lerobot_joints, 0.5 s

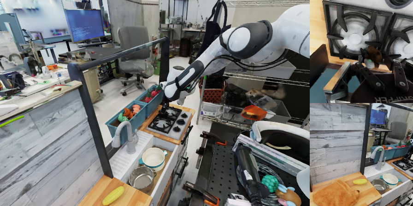R joints -40 76 14 -70 -16 159 -36, 678 -358 50, 27 -4 -96, -20 97 -10, 61. Camera 306 434 644, 41 -75 -52, -88 -48 0
{"j1.pos": -39.9, "j2.pos": 75.7, "j3.pos": 13.8, "j4.pos": -69.9, "j5.pos": -16.0, "j6.pos": 159.3, "j7.pos": -36.5, "grip.pos": 68}

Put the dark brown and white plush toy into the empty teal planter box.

{"j1.pos": -40.0, "j2.pos": 75.2, "j3.pos": 13.8, "j4.pos": -70.7, "j5.pos": -15.8, "j6.pos": 159.5, "j7.pos": -36.5, "grip.pos": 23}
